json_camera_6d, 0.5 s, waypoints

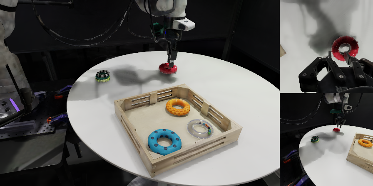R 148 -147 923, -1 84 54, -3 -54 84, 42. Camera 434, 1 -84 -54
{"arm": {"position": [0.148, -0.147, 0.923], "rotation": [-0.999, 0.009, -0.031, -0.031, -0.543, 0.839], "gripper": 0.042}}

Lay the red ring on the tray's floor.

{"arm": {"position": [0.144, -0.109, 0.946], "rotation": [-0.999, 0.009, -0.032, -0.031, -0.542, 0.840], "gripper": 0.043}}
